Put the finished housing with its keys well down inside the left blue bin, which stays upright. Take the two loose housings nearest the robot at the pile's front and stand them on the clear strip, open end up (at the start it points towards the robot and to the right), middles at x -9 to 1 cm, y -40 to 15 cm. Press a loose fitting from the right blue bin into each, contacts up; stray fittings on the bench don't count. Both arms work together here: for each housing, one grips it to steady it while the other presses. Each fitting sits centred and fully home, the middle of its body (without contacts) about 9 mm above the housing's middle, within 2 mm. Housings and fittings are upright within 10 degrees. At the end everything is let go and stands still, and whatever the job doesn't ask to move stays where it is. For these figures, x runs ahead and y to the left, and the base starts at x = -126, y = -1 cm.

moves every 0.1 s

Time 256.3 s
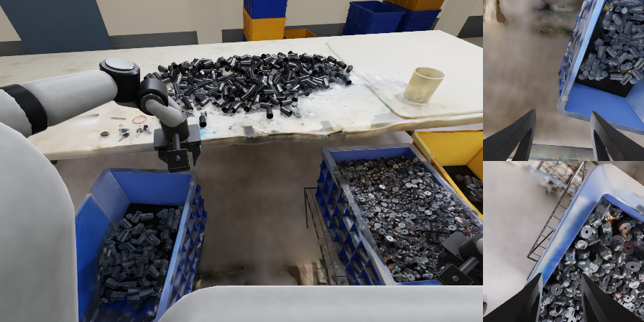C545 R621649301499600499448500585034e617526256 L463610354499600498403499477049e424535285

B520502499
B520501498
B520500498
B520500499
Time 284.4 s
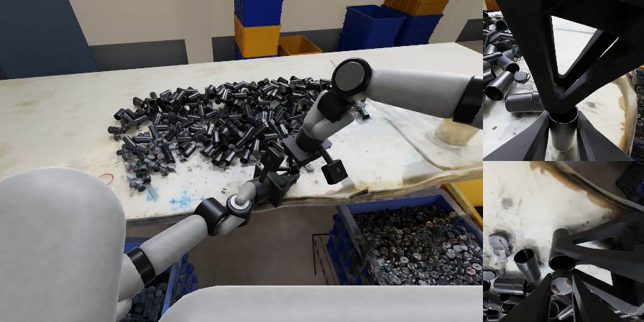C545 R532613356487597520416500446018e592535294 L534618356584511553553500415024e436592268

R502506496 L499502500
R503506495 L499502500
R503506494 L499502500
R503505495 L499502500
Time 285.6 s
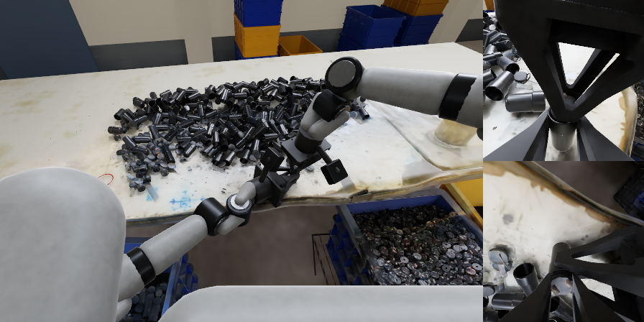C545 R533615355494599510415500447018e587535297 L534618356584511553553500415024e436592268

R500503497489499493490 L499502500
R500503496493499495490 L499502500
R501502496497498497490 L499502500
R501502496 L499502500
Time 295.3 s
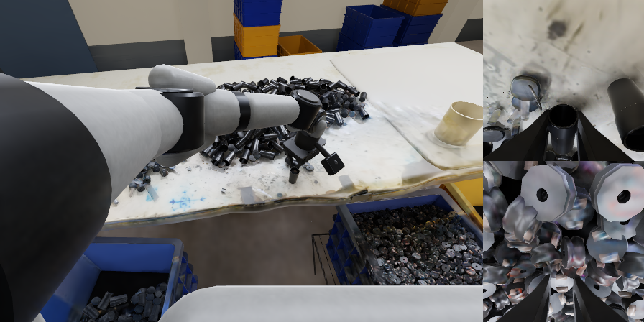C545 R623676281500600499417500556019e613543264 L537625368492599509423499436024e476541308

R500500499500500500482 L499500500500500500477
R499500499499500500484 L499500500500500500477
R499500499499500500484 L500500500500500500477
R499500499500500500484
R500488499 L500488501499497499490
R500477499 L500477501498494498490
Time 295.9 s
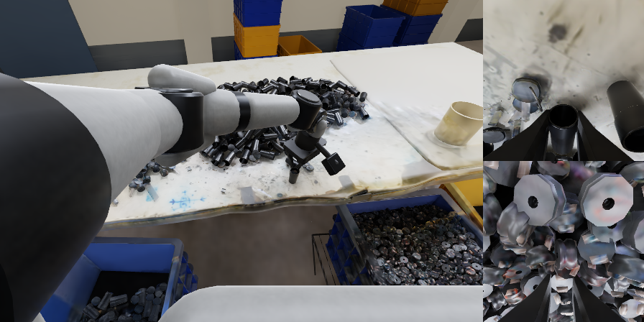C545 R621674281499600500417499556018e613540262 L537624367493599508423499436024e475540308

R503458502 L497466500495488494490
R505445502 L492460501493483489490
R496437512501496499490 L483471497491480484490
R489435521502492499490 L477483492489479481490
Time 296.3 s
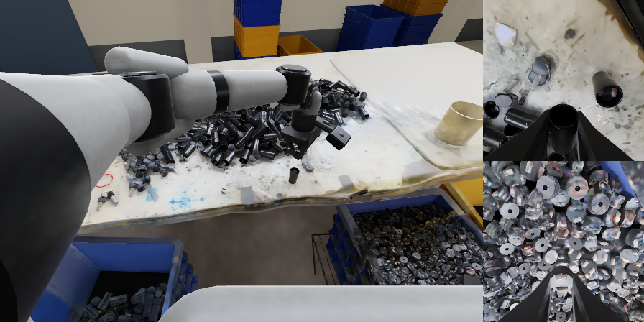C545 R619653283499600499416500554018e614524254 L536611365511599497440504420024e465537307

R476441534504488499490 L476491491488478479490
R469450542505485499490 L476495491488478478490
R462458544505482500490 L478496491489479477490
R461461547505481499490 L477497490490479478490
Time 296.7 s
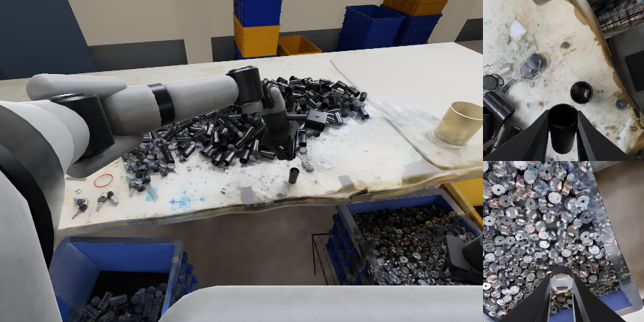C545 R606634298499600504406498535018e612514249 L530607360545589489467505406024e446543302

R459462549505481499490 L478500491492479477490
R458463548505481500490 L480501492495479476490
R458465547505481500490 L481504492498478476490
R456465546504481499490 L483505492500479476490
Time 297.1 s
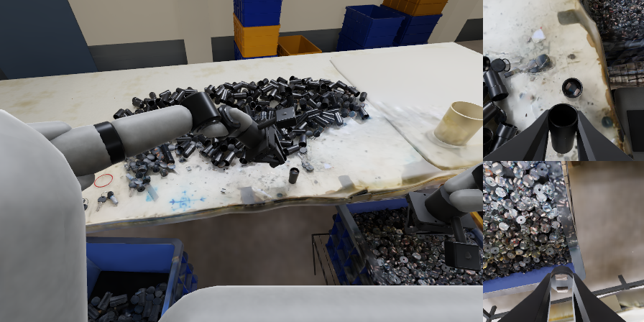C545 R590620318497599510401496510018e610512256 L524607357574567504499507400024e429552291

R450469543504481499490 L484506492502479476490
R446472541504482500490e493505530 L485507494503478477490
R442480535503483500490e491509534 L486508493504479477490
R439487530502484500490 L486507493504479476490e488534464
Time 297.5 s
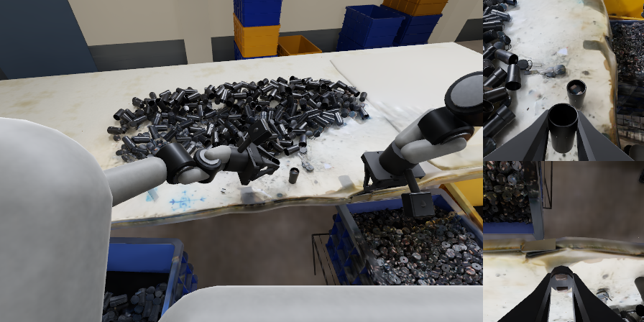C545 R568609335495599516401497485018e606514268 L519608355587537532531508405024e421563278

R435497522501484500490 L487509493503481478490e494534468
R433495526503486500490 L490512492502484481490
R431495525502486500490 L493516495502489487490
R432497523502486500490 L494517499502491491490
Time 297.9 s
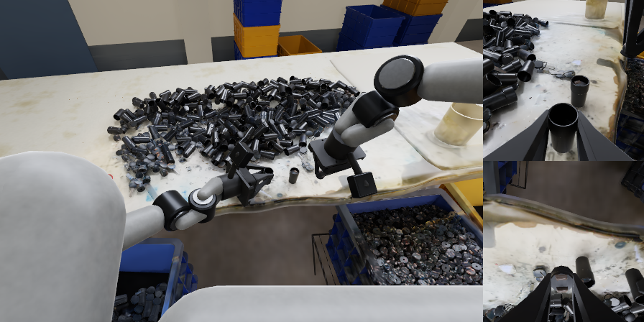C545 R542607346492598518406498466018e597518284 L516614352585516550550501414024e420574268

R432497523502486500490 L496517502501495495490
R432498522502486499490 L501512501
R441500518502488499490 L501508502
R452502513502489500490e469518524 L500506502
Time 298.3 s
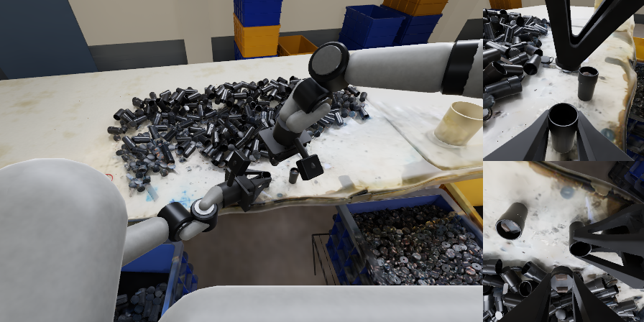C545 R517606355488597520413499451018e583524298 L515617353584511553554500416024e422578266

R473509505501493500490e483517513 L499506500
R488514500500496499490 L499505500
R499514496 L498505499
R503511496 L498505499
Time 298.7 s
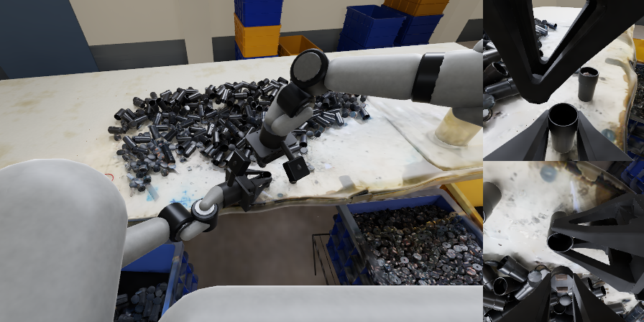C545 R512609355487597520416500446018e579528301 L516617353584511553554500416024e422579266

R502506497 L499505499
R501503499 L499504500
L499504500
L498504500
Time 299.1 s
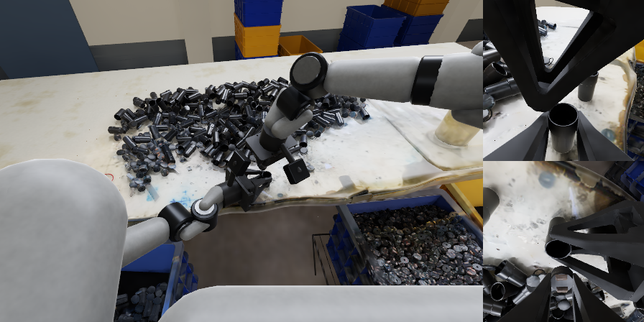C545 R512610355488597519416500446018e579529301 L516617353584511553553500415024e422579266

L498505500
L498505500
L499504499
L499504499
L499503499
R504506496 L499503499
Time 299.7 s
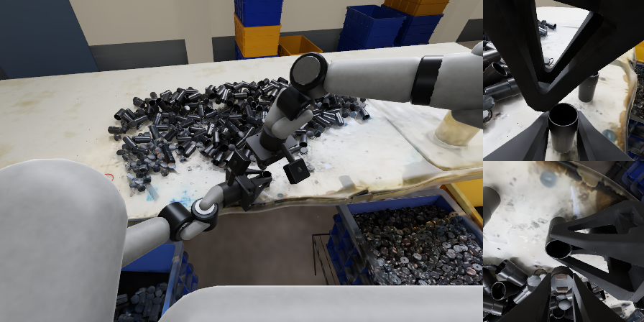C545 R512610355488597520416500446018e579529301 L516617353584511553553500415024e423579267

R507510494 L499503499
R508510493 L499503499
R505506496 L499503500
R502504497 L499503500
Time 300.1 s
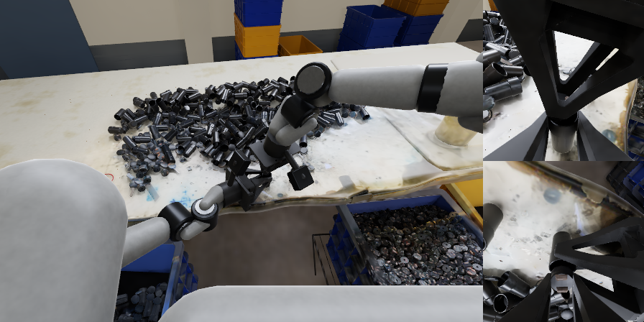C545 R514614353488597520416500446018e581530300 L516617353584511553553500415024e423579267

R502504496 L499503499
R502503496 L499503499
R503503495 L499503499
R503501496 L499503500
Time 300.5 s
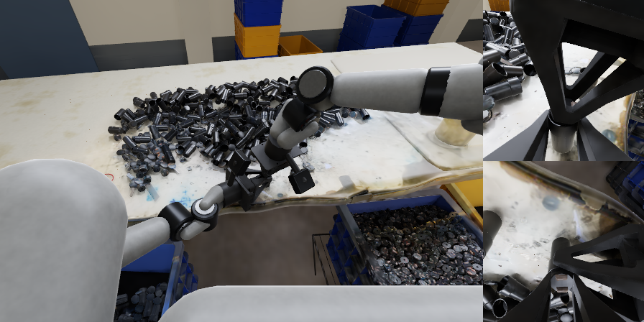C545 R515614352487597520416500446018e582530299 L516617353584511553553500415024e423579267

R503502496 L499503500
R504503494 L499503499
R503504494496500497490 L499503499
R503505494492500495490 L499503500
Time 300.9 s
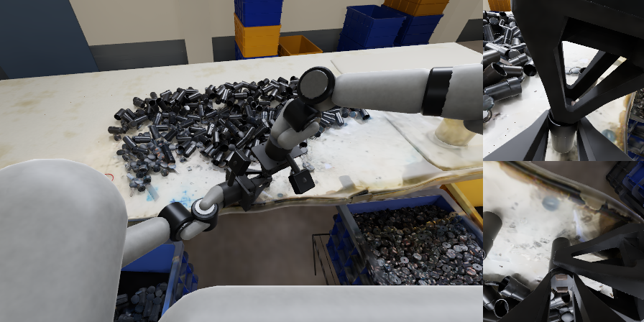C545 R515615352488597519415500447018e581530300 L516617353584511553553501415024e423579267

R503505494490499493490 L498503500
R502504494490498493490 L498503500
R501503495490498493490 L498503500
R500503496489499493490 L498503500
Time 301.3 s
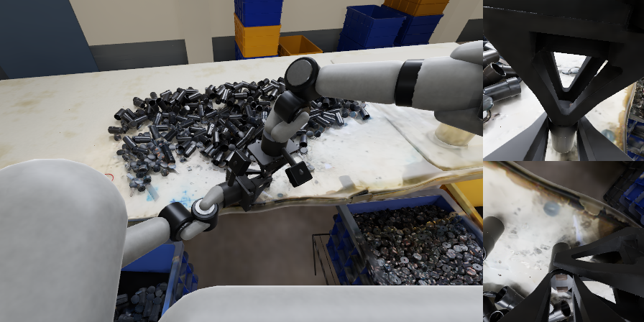C545 R515615352496600507415500447018e574530303 L516617353584511553553501415024e423579267

R500503496493499495490 L498503500
R501502496497498497490 L498503500
R501502496 L498503500
R501502496 L498503500
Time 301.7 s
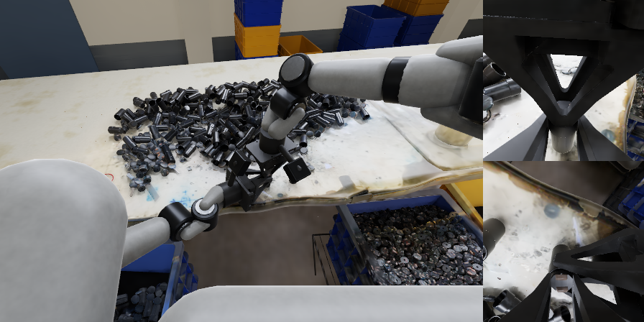C545 R515615352498600503415500447018e570531304 L516618353584511553553501415024e423579267

R501502496 L498503500
R502502496 L498503500
R502502496 L498503500
R501502496 L498503500
R500497497498499499514 L498503500
R500492498496499498510 L498503500
R501493499497499498508 L498503500
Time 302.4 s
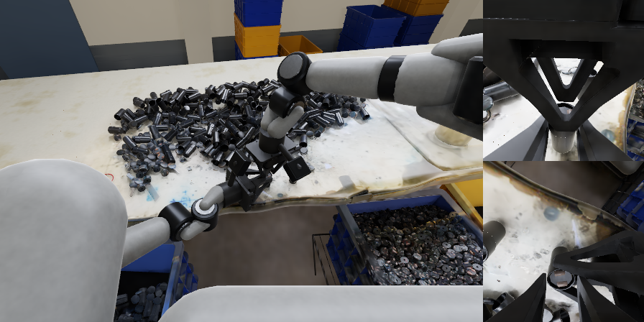C545 R515615351500600500415500447027e568530305 L516618353584511553553501415024e423579267

R500495500 L498503500
R500496500 L498503500
R499496499 L498503500
R500497499 L498503500
R500497500 L498503500
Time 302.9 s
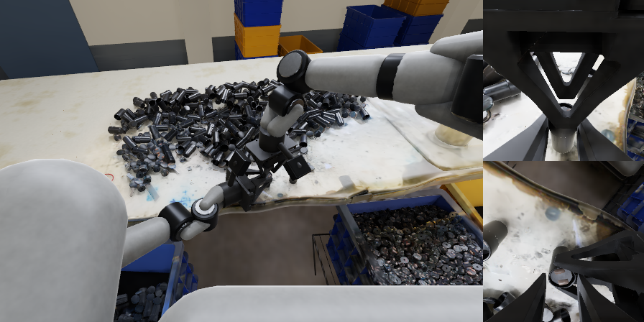C545 R515615351501600500416500446027e567530305 L516617353584511553553501415024e423579267

R500498500 L498503500
R499498500 L498503500
L498503500
L498503500
L498503500
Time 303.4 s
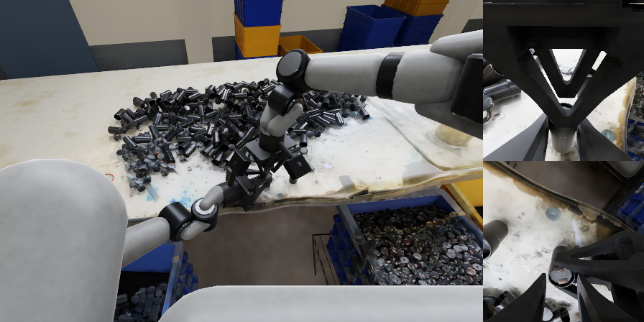C545 R515614351501600500416501446027e567530305 L516617353584511553553501415024e423579267

R499500501500500500474 L498503500
R499501503500500500474 L498503500
R499505502500500500488 L498503500
R500509500 L498503500
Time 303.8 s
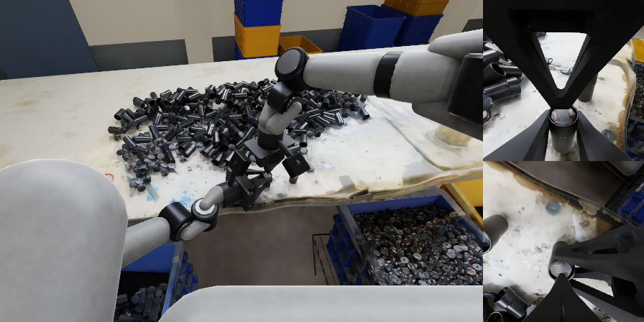C545 R514614352501600500416501446000e567530305 L516617353584511553553501415024e423579267

R501512498 L498503500
R501511498 L498503500
R500511498 L498503500
R500512498 L498503500
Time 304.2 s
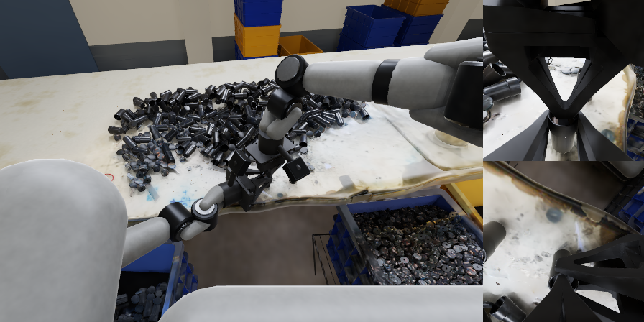C545 R515617352501600500416501446000e567532305 L516617353584511552553501415024e423579267

R499509498 L498503500
R499506498 L498503500
R498499499 L498502500
R498491500 L498501500
R499482501 L498501500
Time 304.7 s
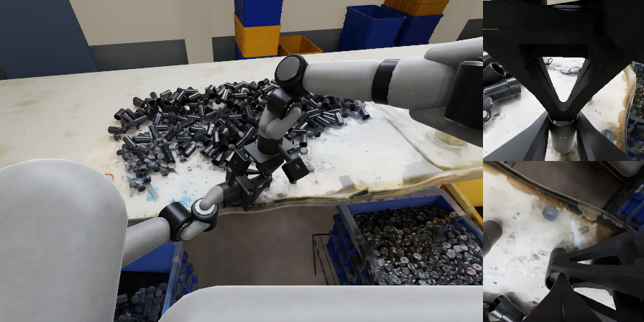C545 R514615352500600499416500446000e567531305 L516618353584511553553501415024e423579267

R501476501 L498501500
R502485501 L498501500
R504496501e498492498 L498501500
R503503498e498496499 L498501500
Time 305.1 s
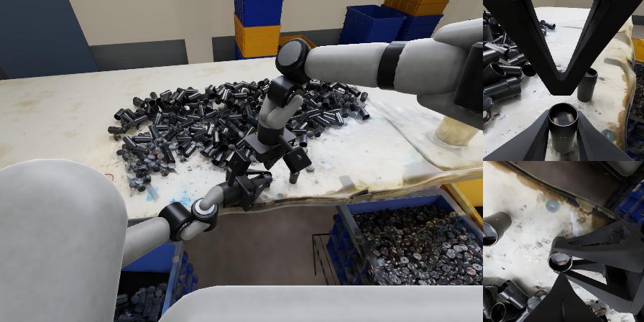C545 R515610352501600499416500446000e566527305 L516618353584511553553501415024e423579267

R501502500 L498502500
R499500501 L498502500
L498501500
L498501500
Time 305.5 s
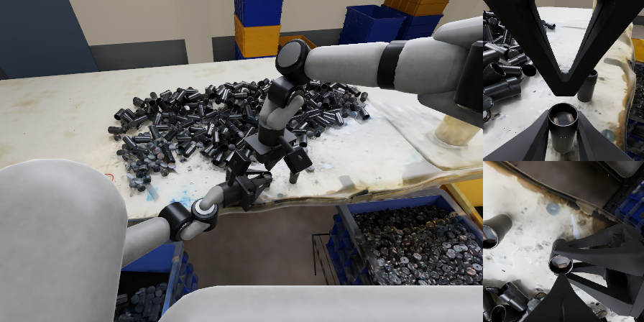C545 R515610352501600499416500446000e566527305 L516618353584511553553501415024e423579267

L498502500
L498501500
hold
R507493498 L498502500499500501523
R514486496 L498501500499500501523
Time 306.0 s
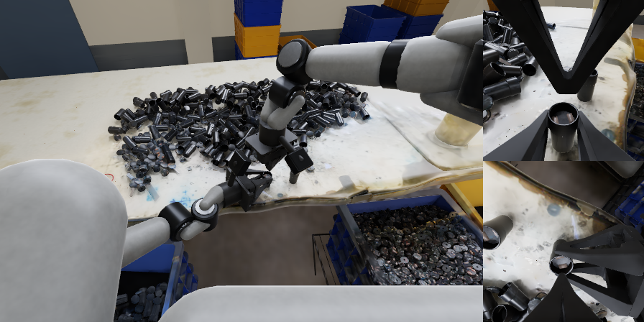C545 R516609351501600500416500445000e567525304 L515619353584512553553500415034e422578266

R518480495 L491494495500499501520
R519480494 L487479491
R515485494 L483473489
R511490495 L480474489
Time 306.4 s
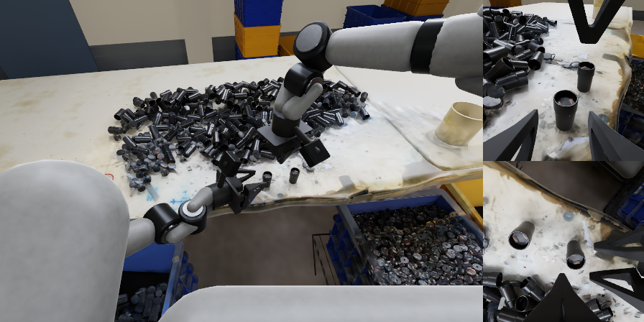C545 R522603350500600501416501446000e572520301 L509615349584514553553500415045e417573264

R506496496 L486479491
R502498496 L491483494
R501499497 L498487498
R501499497 L502490500
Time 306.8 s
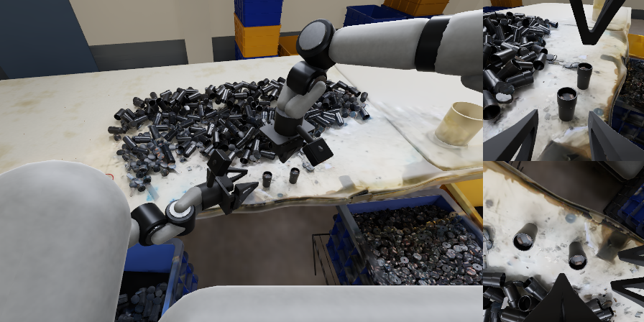C545 R522602350501600501416501446000e573519301 L505612347584514553553501416045e413567262

R501499497 L504491501
R501499497 L504491500
R500499498 L504491500
L504492500
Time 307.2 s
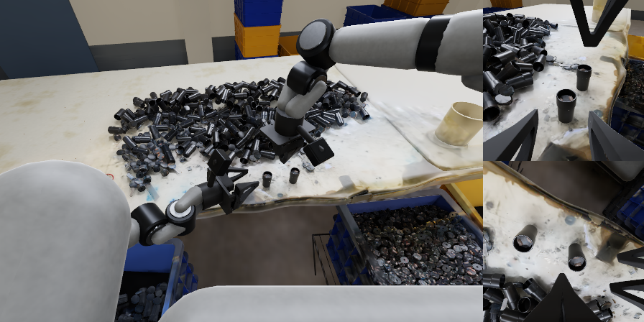C545 R523602349501600500416501446000e573519301 L505611347584514553553501415045e413567262

L503493501
L502496501
L501497500
hold
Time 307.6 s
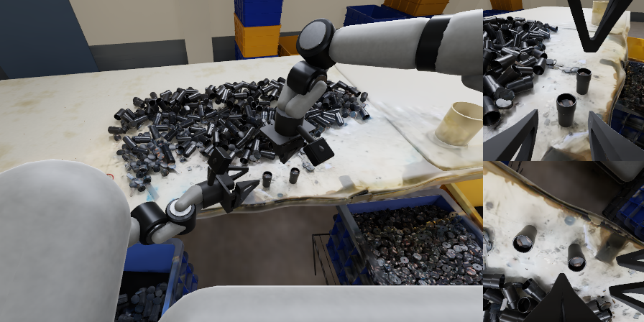C545 R523602349501600500416500446000e573519301 L505610347584513553553501415045e413567262

hold
hold
hold
hold
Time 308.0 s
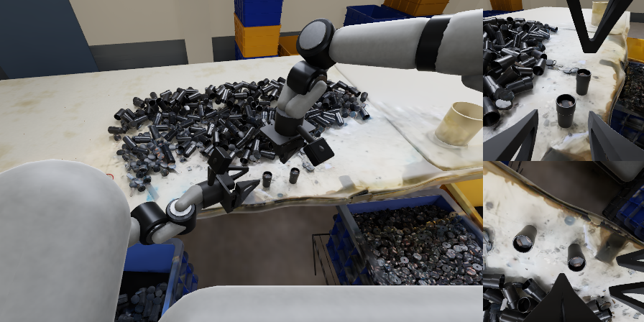C545 R523602349501600500416500446000e573519301 L506610347584512553553501415045e413567262

hold
hold
hold
hold
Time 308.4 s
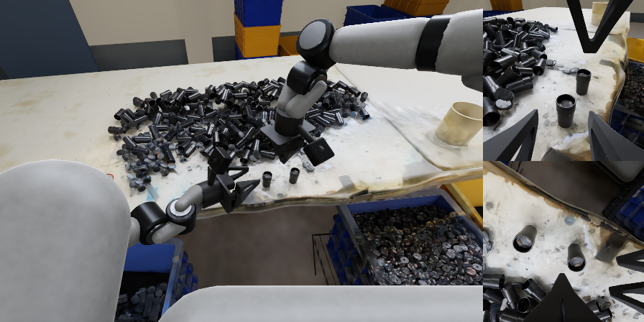C545 R523602349501600500416500446000e573519301 L506610347584512553553501415045e413567262

hold
hold
hold
hold
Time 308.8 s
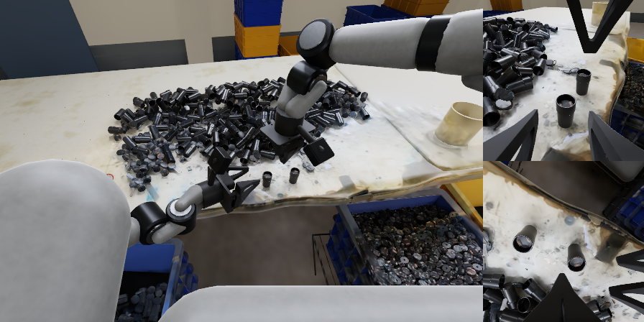C545 R523602349501600500416500446000e573519301 L506610347584512553553501415045e413567262

done
